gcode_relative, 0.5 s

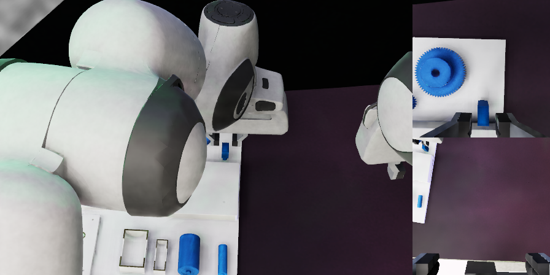R 325 -255 303, -4 0 -100, -1 -100 0, 78. L 589 -49 53, 0 -1 -100, -17 -99 1, 22. Camera -113 78 968, 61 -8 -79, -13 -99 0

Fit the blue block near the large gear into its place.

T2 G91 G1 X-0.5 Y-0.1 Z-22.9 A0.5 B-0.1 C0.6 S24.1
